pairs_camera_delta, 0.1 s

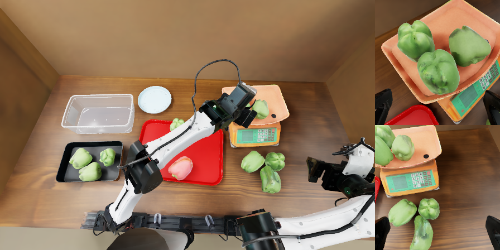R 414 112 545, 9 -36 93, 99 11 -5, 95. L 204 -67 724, 47 -20 86, 78 56 -30, 93. Camera 845, 0 -48 -88

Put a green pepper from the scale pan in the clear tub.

R: rotation rx=+0.0 ry=-0.1 rz=+0.0 grip=+1 | L: position x=+5 y=+0 z=+10 rotation rx=-0.2 ry=+0.0 rz=+0.2 grip=+1
